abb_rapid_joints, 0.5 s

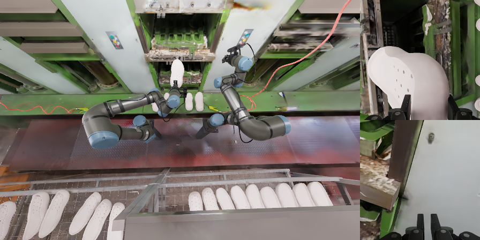R joints -77 -62 -124 -26 81 -13, 497 -427 751, 87 2 -50, 19 -94 29, 12. L joints -148 -72 -129 -28 135 53, 273 16 660, 84 -6 -54, -54 4 -84, 45. Camera -302 -1 1396, 32 -1 -95, -2 -100 1
T_ROB_R: MoveAbsJ [-76.9,-62.1,-123.7,-26.2,80.6,-13.4], vmax, fine, tool0;
T_ROB_R: g_MoveTo 11.7;
T_ROB_L: MoveAbsJ [-148.3,-71.6,-128.5,-27.9,134.6,52.7], vmax, fine, tool0;
T_ROB_L: g_MoveTo 45.2;

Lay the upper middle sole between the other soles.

T_ROB_R: MoveAbsJ [-101.5,-74.7,-106.4,-29.1,101.0,-9.6], vmax, fine, tool0;
T_ROB_R: g_MoveTo 1.3;
T_ROB_L: MoveAbsJ [-150.2,-90.7,-143.3,4.2,136.1,50.4], vmax, fine, tool0;
T_ROB_L: g_MoveTo 5.5;
